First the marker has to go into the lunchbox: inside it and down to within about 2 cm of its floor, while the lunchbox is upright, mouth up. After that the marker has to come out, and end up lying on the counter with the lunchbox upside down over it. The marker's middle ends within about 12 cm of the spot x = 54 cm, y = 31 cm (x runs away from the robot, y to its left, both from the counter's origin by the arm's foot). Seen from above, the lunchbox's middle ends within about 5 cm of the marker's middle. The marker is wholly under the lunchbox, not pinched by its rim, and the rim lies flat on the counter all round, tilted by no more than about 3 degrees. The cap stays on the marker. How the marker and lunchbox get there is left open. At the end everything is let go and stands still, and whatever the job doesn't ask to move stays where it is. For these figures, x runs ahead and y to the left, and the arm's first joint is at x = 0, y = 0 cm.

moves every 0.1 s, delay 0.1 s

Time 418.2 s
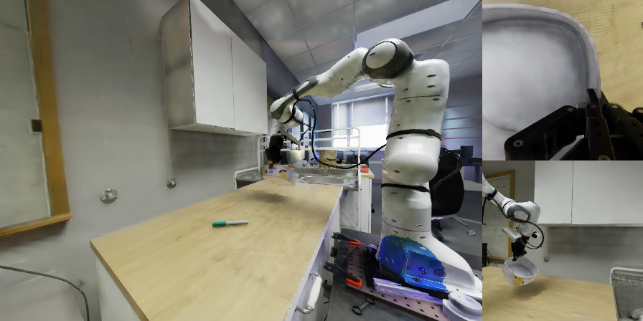C504 R537524459470589466431455443004e626435388

R443480430477495523496
R443482429476495524496
R443484429476496524496
R442487430475496524496
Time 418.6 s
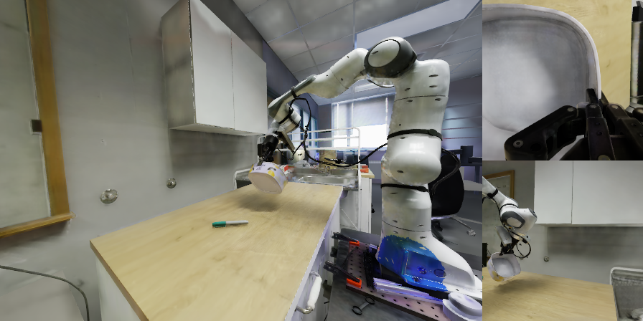C504 R519517436452568444449427455004e625435387

R441491431475496524496
R439495432475496524496
R438498433474495525496
R437502434474495525496
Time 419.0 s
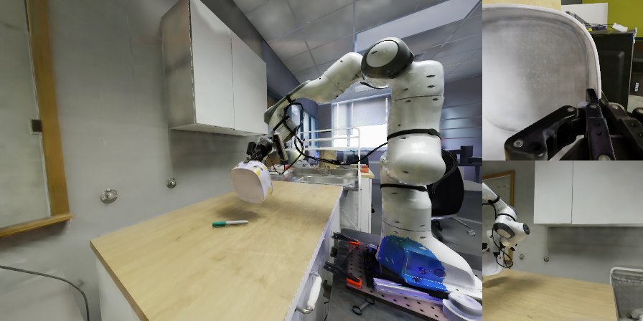C504 R502513413441536428472407476004e620435389

R437505435474495525496
R441510442476496522496
R445514448478496520496
R457523466484497515496
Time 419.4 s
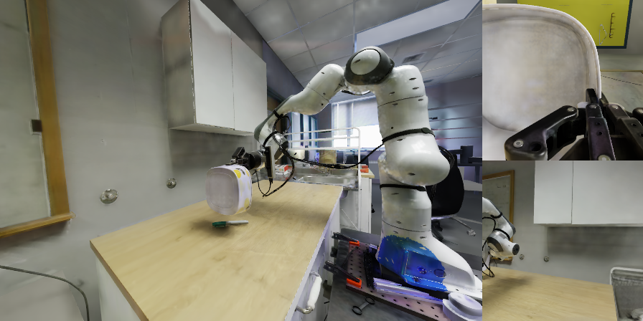C504 R486513392439501420497400500004e607439393

R467531482489498511496
R478529496493499506496
R485522503496499504496
R489511505497499502496
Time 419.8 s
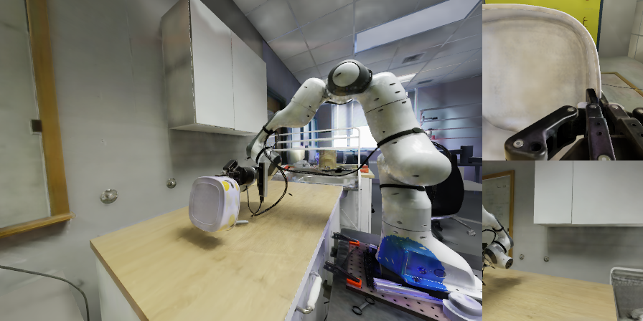C504 R479521383441488420507401510004e594445397

R490503505498499502496
R492499504498499501496
R493498504
R494499503
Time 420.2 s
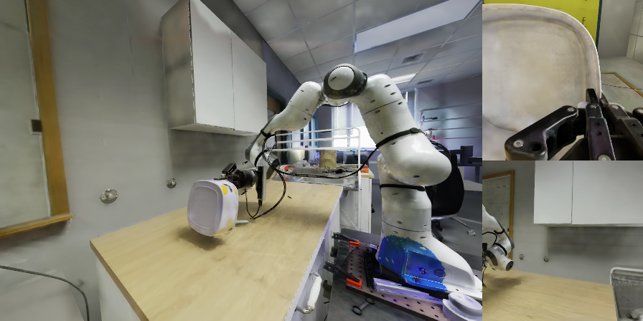C504 R478523384441487420508401510004e591447399

R494500503497499501496
R495501503
R495501503
R497501502
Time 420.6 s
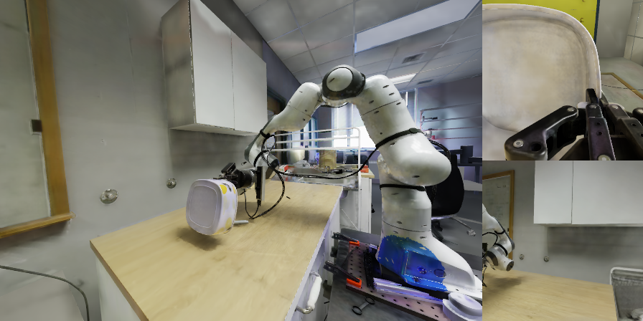C504 R477523384442485420509401512004e591448399

R498500501
hold
hold
R501498499
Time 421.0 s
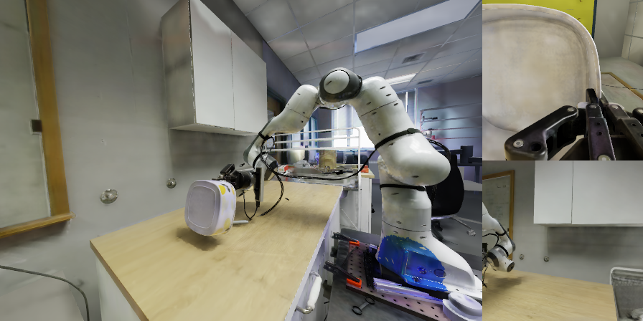C504 R476524385442484420509401513004e589449400

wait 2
R501504500
R501509500
R501514500
R501519500
R501524500
R501527500
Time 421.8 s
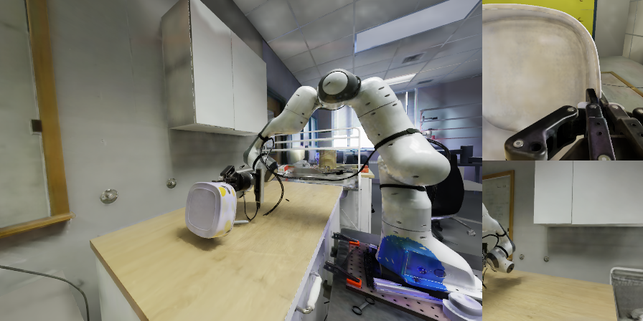C504 R476526385442484420508401514004e588450401

R500530500
R500533500
R500540500503500501496
R500547500504501500496
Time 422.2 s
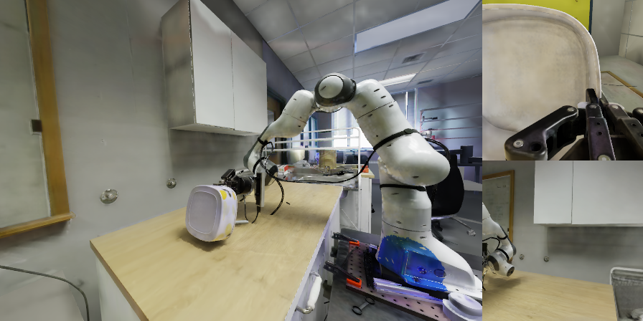C504 R477528385443480420510402517004e586452403

R504552505505501499496
R508557510506501498496
R513562516508501496496
R517566521510501495496
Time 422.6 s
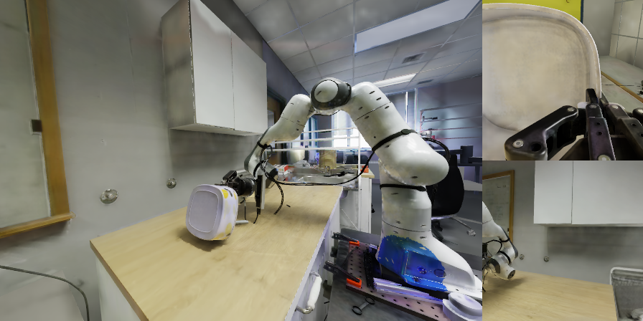C504 R478529388443476421512403521004e584454405

R521567524513501493496
R522567526516501492495
R521563524517501491494
R519559522517501491493
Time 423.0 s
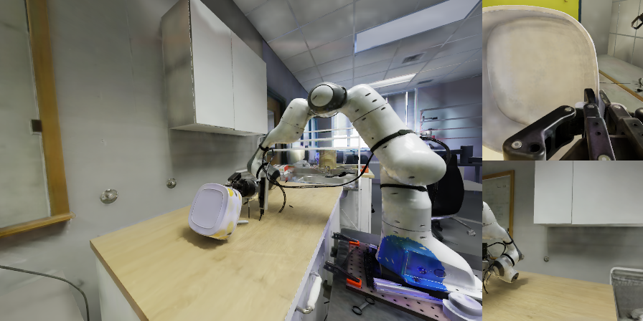C504 R482532394443476421512403521009e584456408

R514554515515501492491
R509550509514501493489
R506547504513501494488
R505546502512501494488
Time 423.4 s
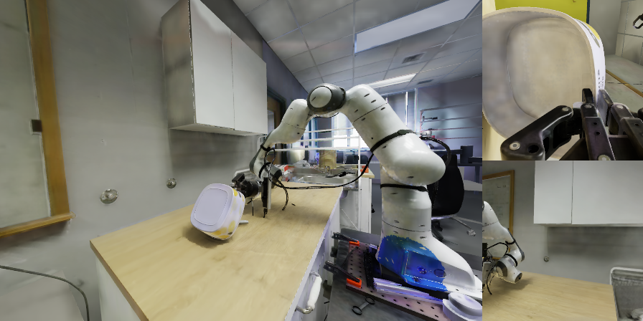C504 R485535398443480421510402518012e585456410

R505545502512501494488
R505545502512501494490
R505545502512501494490
R505545502512501494490
R505528503512501494514
R505511503512501494500
R507509505513501493509
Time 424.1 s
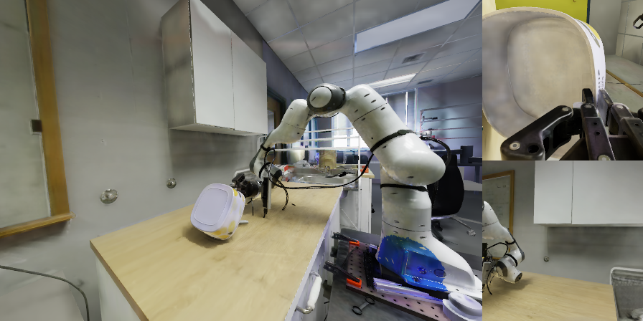C504 R485535398443480420510402517013e585455409

R509506507512500493506
R511505505511500493504
R512509504510500493505
R513514505511500492513
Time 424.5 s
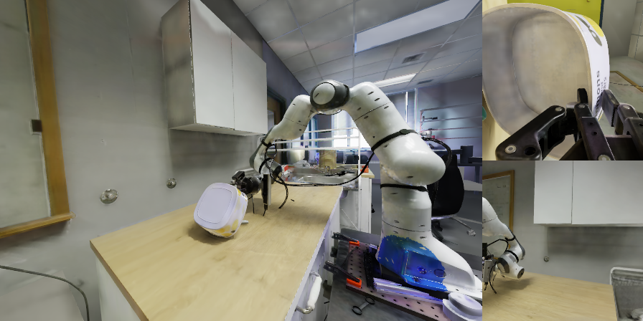C504 R485534401442488420507401510025e588453408

R515518506512500491508
R515521507514500490521
R515523507516500488513
R514524505518500487526
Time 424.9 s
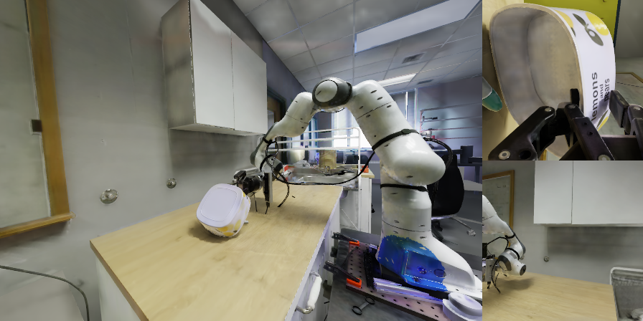C504 R488538404441500419500400500047e590451407

R513524502520500486516
R511525499521500485528
R509527496521500485520
R508530495521500485521
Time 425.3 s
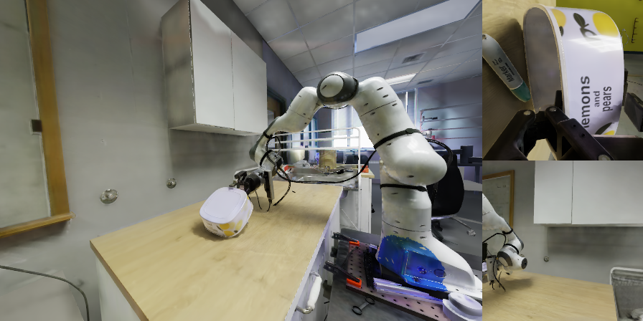C504 R488543405442517420489401487071e593448404

R508533495521500486512
R510534498519500487510
R511535500517500488500
R512531503515500490500
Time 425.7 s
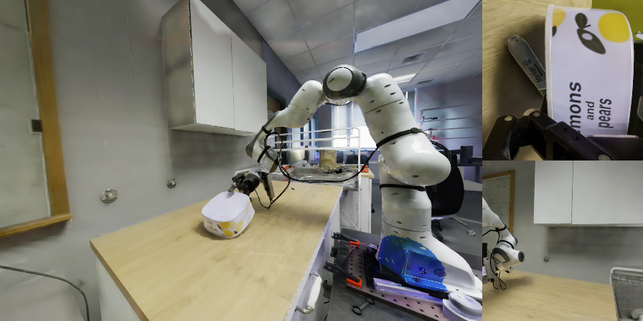C504 R488551404445537425478407471089e594446400

R512528504513499492500
R511520503510499494500
R510513503507499496500
R509510503506500497500
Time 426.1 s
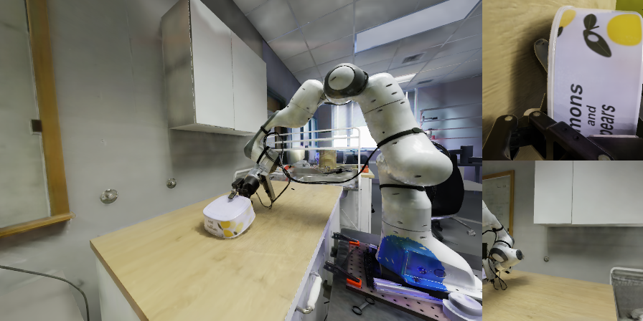C504 R489557404448545428472411464089e593446398

R509509503506500497500
R509508503505500497500
R509508502505499498500
R507505501504499498500
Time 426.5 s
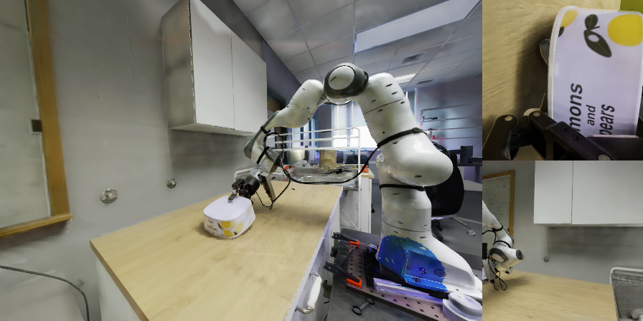C504 R489558405449547428471412463089e593446398

R505502500503500499500
R503500500
R502499500
hold
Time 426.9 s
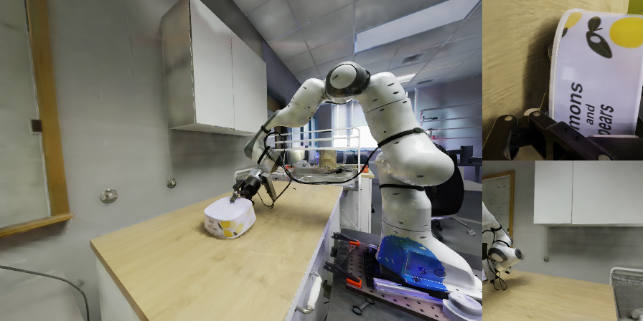C504 R491559405449550430470414460089e594445397

hold
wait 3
R502500504
R505500508
R509500513
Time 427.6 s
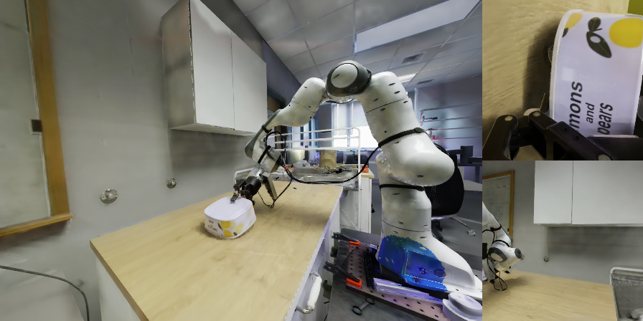C504 R491559405449550430470414460089e595445397

R512500517
R515498520
R516496520
R518491522498498502500
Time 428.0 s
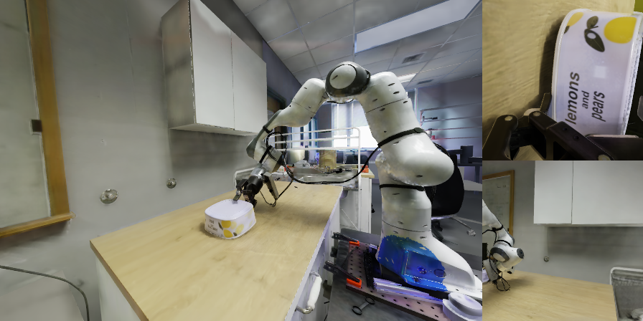C504 R494560410449552432468415459089e595445398

R519486523498498502500
R521475526498498502500
R521465527498498502500
R519454525498498502500
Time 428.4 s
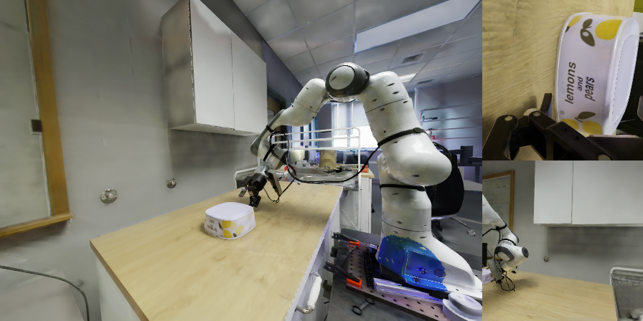C504 R500557418449552431468415459089e598444399

R516446522
R511451515
R507459509
R504475504
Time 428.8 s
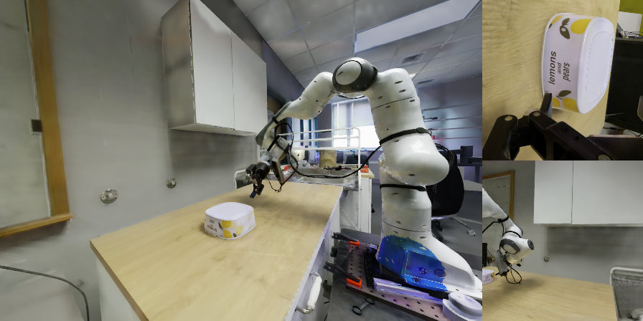C504 R505544425449552431470414458089e605441398

R502487501
R501495500
hold
hold
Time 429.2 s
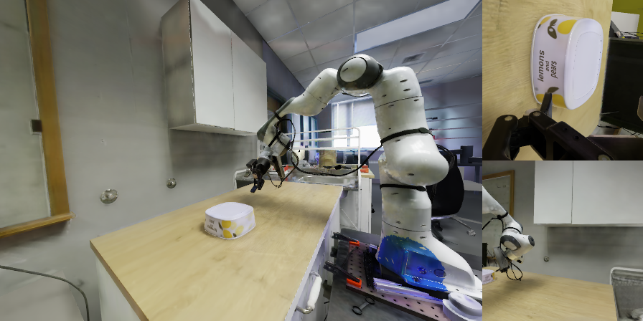C504 R506539425449551431470414459089e608439397

R499500503
R498501503
R497502502
R498502500
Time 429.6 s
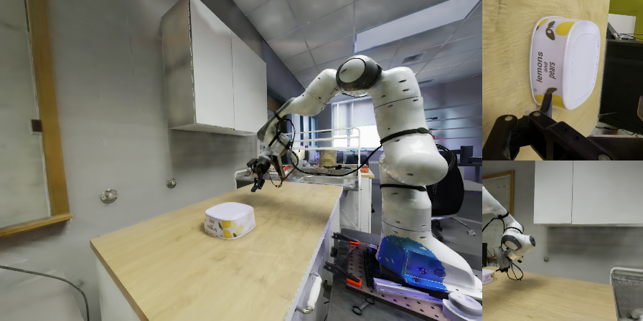C504 R506538425449550430470413460089e608440398

R498502499
hold
hold
hold
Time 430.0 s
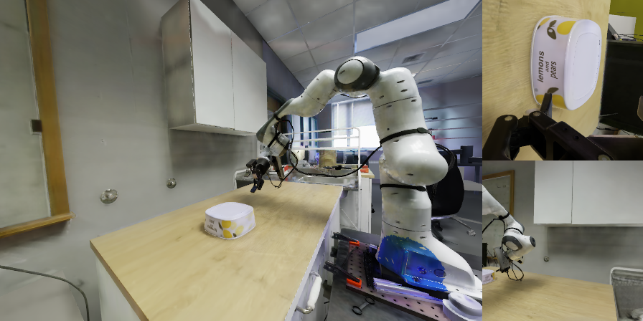C504 R506539425450550429470413460089e607440398

hold
hold
hold
hold
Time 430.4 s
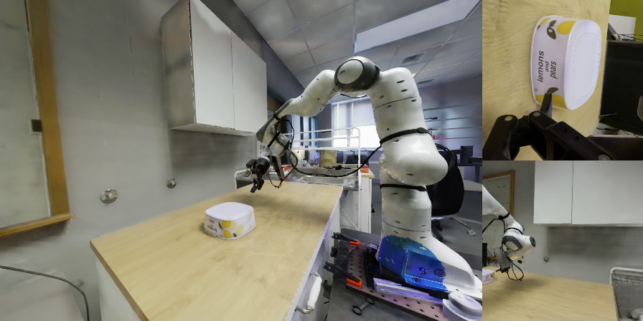C504 R506539425450550429470413460089e607440398

hold
hold
hold
hold
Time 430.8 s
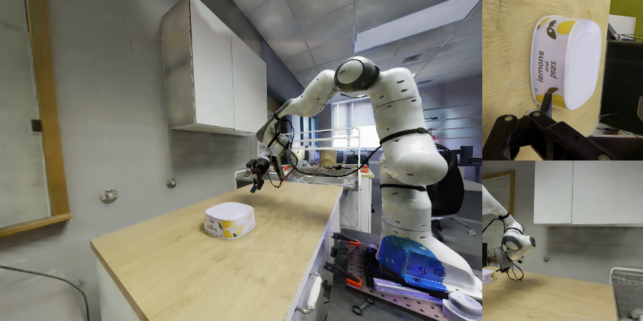C504 R506539425450550429470413460089e607440398

hold
hold
hold
hold
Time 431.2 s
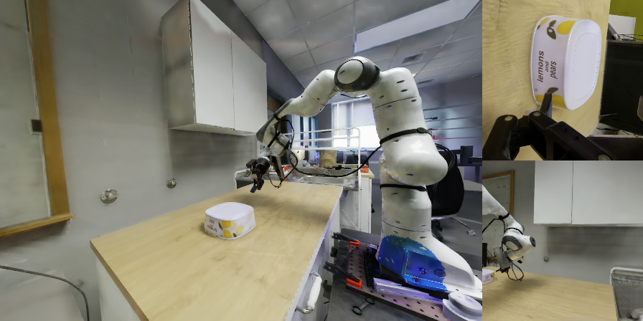C504 R506539425450550429470413460089e607440398

done
